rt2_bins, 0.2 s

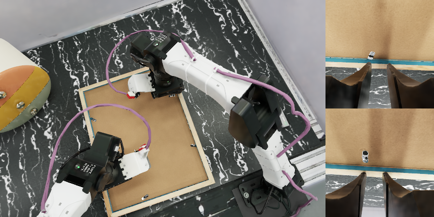R 392 -134 59, -5 -1 -100, 100 -3 -5, 25. L 204 159 48, 1 -11 -99, -100 -2 -1, 24. Camera 142 2 757, 27 -10 -96, -35 -94 0

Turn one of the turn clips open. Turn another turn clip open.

0 128 128 128 128 127 128 177 128 128 128 128 128 128 183
